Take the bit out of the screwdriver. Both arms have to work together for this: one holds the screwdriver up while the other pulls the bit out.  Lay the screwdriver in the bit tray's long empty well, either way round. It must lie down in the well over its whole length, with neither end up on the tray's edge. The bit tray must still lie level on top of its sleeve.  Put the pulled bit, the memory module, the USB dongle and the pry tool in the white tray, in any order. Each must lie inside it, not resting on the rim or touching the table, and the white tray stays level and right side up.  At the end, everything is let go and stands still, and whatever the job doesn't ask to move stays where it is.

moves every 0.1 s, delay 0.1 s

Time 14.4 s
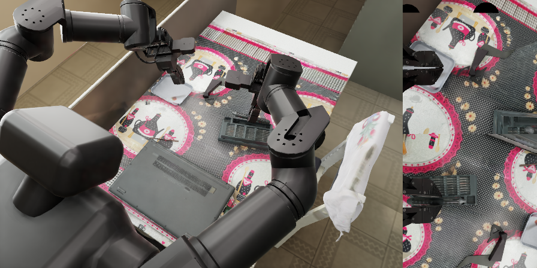C559 R545714393494599510523492597017e542622302 L479716438524595518494520402003e401619386

R505511501500498494490 L479516523506493508498
R502511500 L481516521505494507498
R502509500 L485514516503496505498
R501507500500499499490 L488510513503497504498
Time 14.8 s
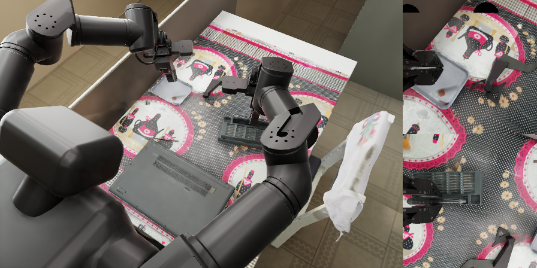C559 R547718393501600510520490597017e540623304 L471721447512596527500527404003e405622385

R499503501 L494511507502498503498
L498512503
L499512502
L499509503
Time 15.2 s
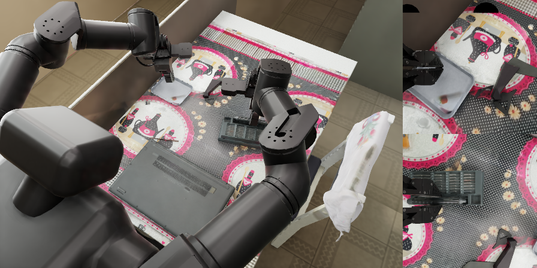C559 R547719393502600510519490598017e540624304 L468726450508595529501529404003e407625385

L500508502
L500507501
L500506500
L501506500
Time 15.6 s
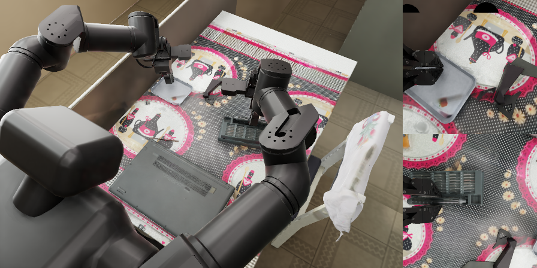C559 R547719393502600510519490598017e540624304 L468728451508595529501529404003e408627385

Re501505498 L500507500
Re501505498 L500505499500499500514
L501502499500499500514
R502500499 L502500499500500500511
